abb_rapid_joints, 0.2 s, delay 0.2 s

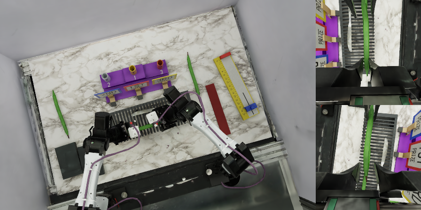R joints 27 101 81 -50 -46 -63, 295 -42 141, -12 75 -65, 99 14 -1, 50. L joints -21 91 73 -50 42 59, 285 100 148, 1 -71 -70, -100 -3 1, 16. Camera 236 -21 1342, 11 -3 -99, -27 -96 0
T_ROB_R: MoveAbsJ [26.7,101.3,80.6,-49.7,-45.8,-63.5], vmax, fine, tool0;
T_ROB_R: g_MoveTo 49.6;
T_ROB_L: MoveAbsJ [-21.3,91.4,72.7,-50.2,42.2,58.9], vmax, fine, tool0;
T_ROB_L: g_MoveTo 16.1;

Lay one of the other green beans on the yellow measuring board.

T_ROB_R: MoveAbsJ [27.0,100.3,80.4,-49.0,-45.3,-62.4], vmax, fine, tool0;
T_ROB_R: g_MoveTo 49.8;
T_ROB_L: g_MoveTo 0.0;
